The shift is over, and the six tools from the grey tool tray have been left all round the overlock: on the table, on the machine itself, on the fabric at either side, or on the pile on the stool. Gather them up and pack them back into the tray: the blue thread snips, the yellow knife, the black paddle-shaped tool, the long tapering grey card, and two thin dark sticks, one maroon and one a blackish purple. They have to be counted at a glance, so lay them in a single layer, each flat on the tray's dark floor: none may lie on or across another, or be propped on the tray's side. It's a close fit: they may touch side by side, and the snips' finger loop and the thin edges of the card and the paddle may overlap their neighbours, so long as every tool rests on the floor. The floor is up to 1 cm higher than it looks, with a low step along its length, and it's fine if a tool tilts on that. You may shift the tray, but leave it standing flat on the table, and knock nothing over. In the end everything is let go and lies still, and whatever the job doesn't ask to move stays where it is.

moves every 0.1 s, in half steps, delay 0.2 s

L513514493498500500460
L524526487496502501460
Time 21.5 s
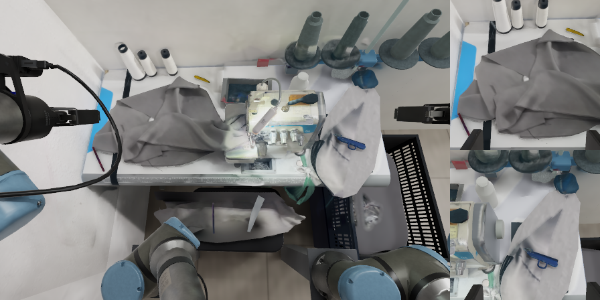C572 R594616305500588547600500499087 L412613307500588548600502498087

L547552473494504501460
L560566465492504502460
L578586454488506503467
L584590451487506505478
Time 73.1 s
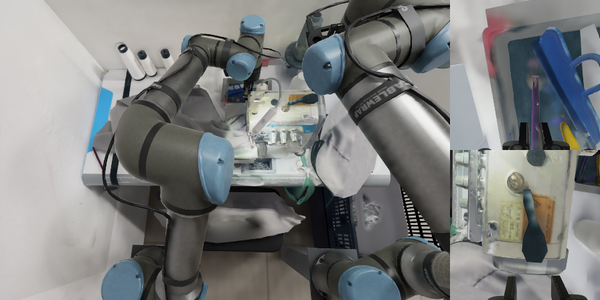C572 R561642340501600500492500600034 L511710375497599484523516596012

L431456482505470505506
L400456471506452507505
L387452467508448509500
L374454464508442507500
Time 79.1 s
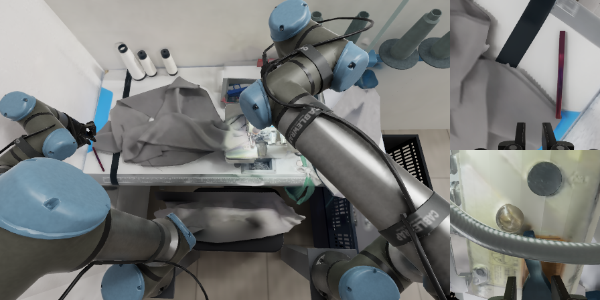C572 R552658340534594502493500600034 L361698325496600506415500447017

R502504500
R502504500
hold
R502504500
R502504500
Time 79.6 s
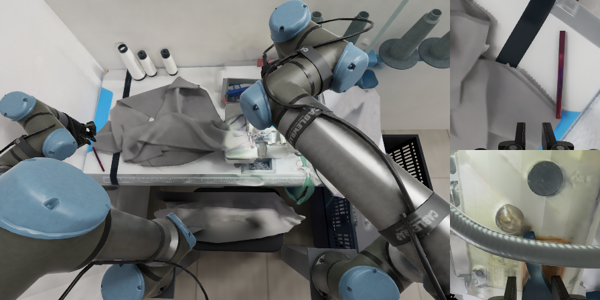C572 R552659339534594502493500600034 L361698325496600506415500447017

R502504500
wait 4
R500498500
R498498500
hold
hold
R500498500500500500466
R500498500500500500466
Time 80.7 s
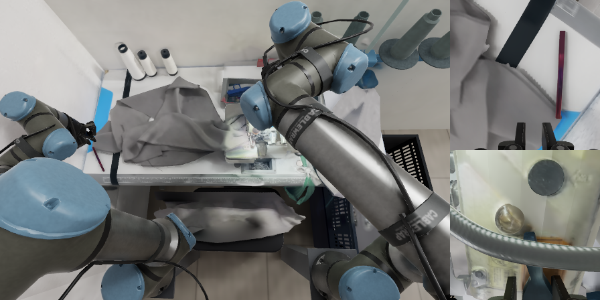C572 R553659339534594502493500600034 L361698325496600506415500447017

R500500500500500500468
R498500500500500500476
R500500500500500500476
R500500500500500500476
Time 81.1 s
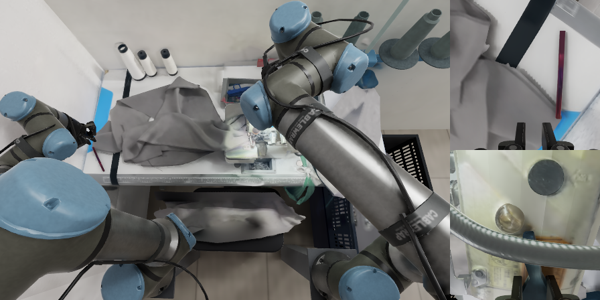C572 R553659339534594502493500600023 L361698325496600506415500447017

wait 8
R494486501
R490472500
R487464515500502500490
R490468529500504500490
R487476562500508500490
R486482585500512500490
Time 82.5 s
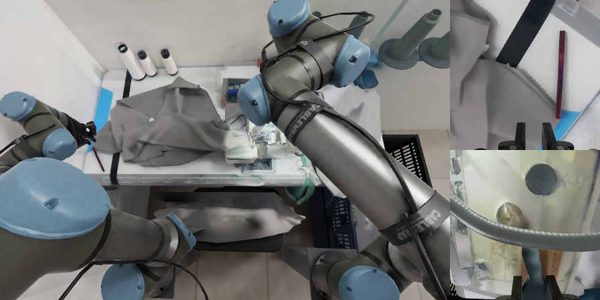C572 R551654342534594502494500600023 L361698325496600506415500447017

R474500608500516500490
R466514616500516500490
R451538613500516500490
R445550604500516500490
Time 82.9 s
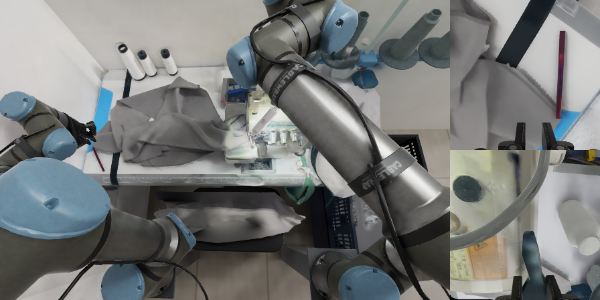C572 R547653359534594499502500600023 L361698325496600506415500447017

R436566590500516500490
R433576580500516500490
R429590560500516500490
R427598549500516500490
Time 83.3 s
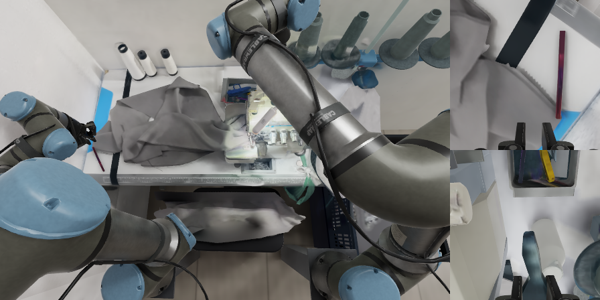C572 R538662374534594496510500599023 L361698325496600506415500447017

R432606527500512500490
R438608515500508500490
R455604489
R467598479
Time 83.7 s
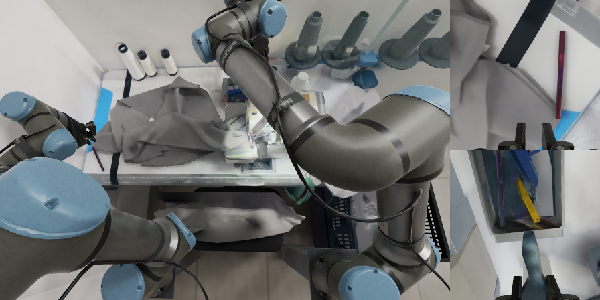C572 R526680382534594493519500598023 L361698325496600506415500447017

R485576470
R492556473
R498530482
R496508493
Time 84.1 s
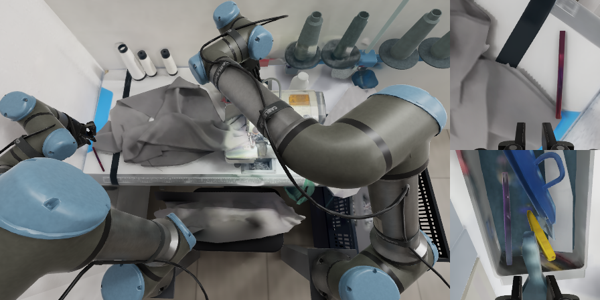C572 R521696379534594492520501598023 L361698325496600506415500447017

R496494501
R498494500
R498494500
R498496500
hold
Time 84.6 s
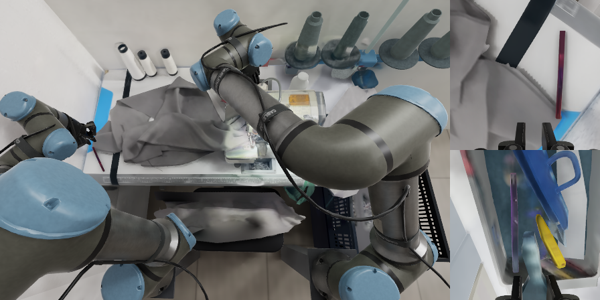C572 R521699377534594492520501598023 L361698325496600506415500447017

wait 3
R498518502500498502490
R498536502500494502490
R500550500500494500490
R503552497
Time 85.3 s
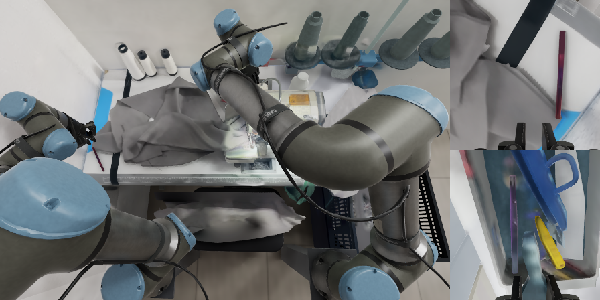C572 R520700378533594493520500598023 L361698325496600506415500447017

R502544498
R502538500
R502530500
R503524497
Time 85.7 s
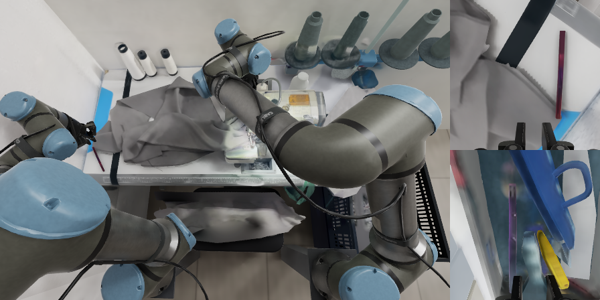C572 R520707378533594494518500598023 L361698325496600506415500447017

R503516497
R503510497
R502508500500498500514
R502506500500498500505
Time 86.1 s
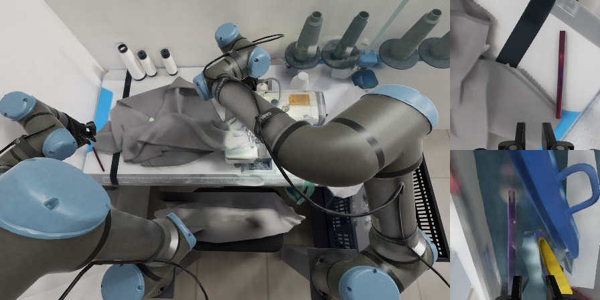C572 R520709378533594494518500598023 L361698325496600506415500447017

R502506500500498500505
hold
hold
hold
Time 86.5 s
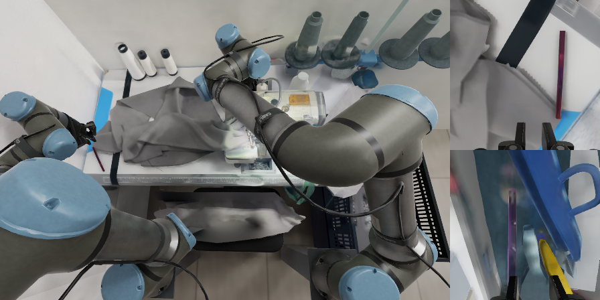C572 R520710377533594495517500599029 L361698325496600506415500447017

hold
R500484500
R500468500
R511452512
R520448524501500504500
R547434537502500508500
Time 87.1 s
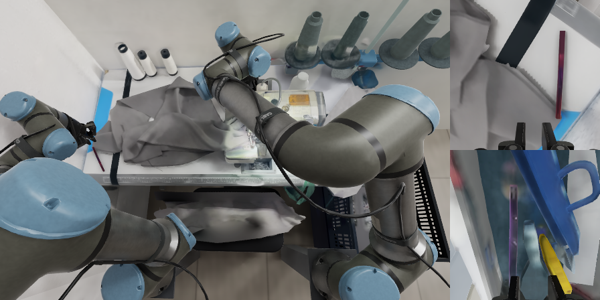C572 R520706378534594494517500599028 L361698325496600506415500447017

R566420539503500512500
R587406524503500514500
R594400508503500514500
R599400483501500514500
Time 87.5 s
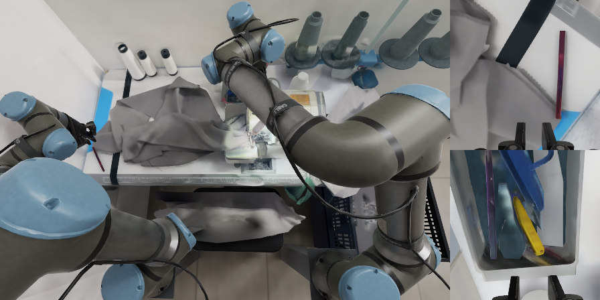C572 R529696383529596495516500599028 L361698325496600506415500447017

R596402471503500514500
R596408453501502514500
R593408447503502514500
R591412437503500514500 L501504484502500502500
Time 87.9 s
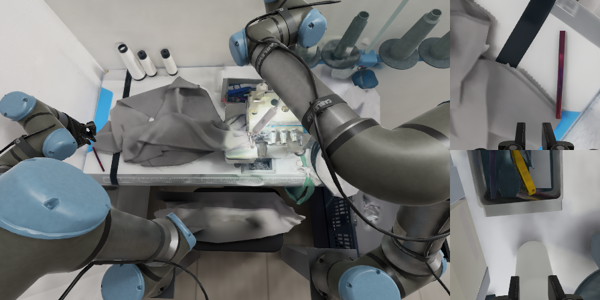C572 R548676379520598497516500599028 L361698325496600506415500447017

R589414430503500514500 L503510465
R586418424503500514500 L503520436507500505500
R585420420503500514500 L503528420510500506500
R584422416503500514500 L501540418510502506500
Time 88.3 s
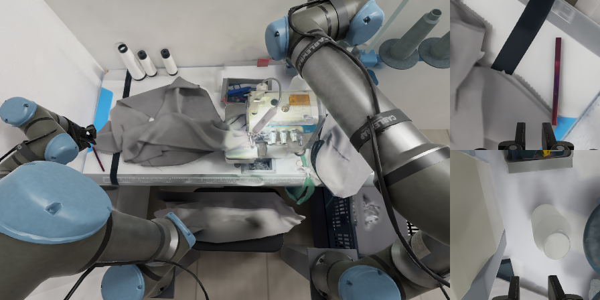C572 R563663369513599498517500599028 L361699321495600508415500447017

R584422414503500514500 L499546431509502504500
R583426412501500512500 L497550460507502503500
R583428412501500512500 L497550478
R581432421502500508500 L498546502
